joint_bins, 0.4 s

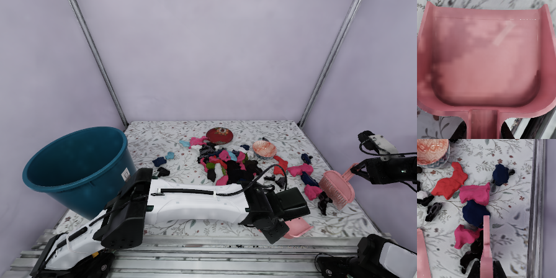R joints -32 53 49 -57 -25 -35, 223 -452 187, 60 12 -79, 17 -98 -2, 7. L joints -81 146 128 -47 -9 -18, 117 -182 48, 23 -40 -89, -88 -48 -1, 26. Camera -92 8 579, 77 2 -64, 2 -100 -1

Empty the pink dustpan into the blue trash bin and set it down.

128 128 128 128 127 127 0 128 128 128 128 128 129 0
